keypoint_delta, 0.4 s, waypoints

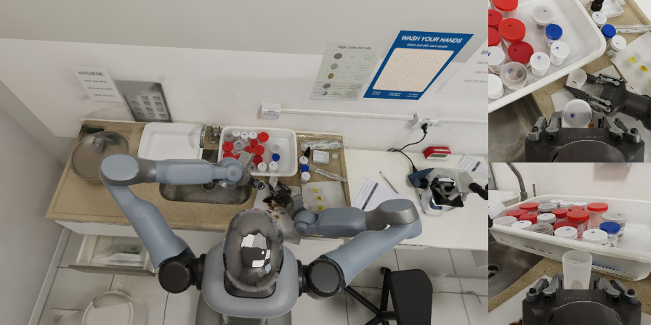R 154 1253 575, -39 43 81, 91 5 41, 37. L 84 1144 511, 42 88 21, 78 -24 -58, 43. Camera 1268, 1 88 48, 100 -1 0

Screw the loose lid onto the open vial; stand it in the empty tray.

R498492484516502507482501491 L500500500484505512515495489
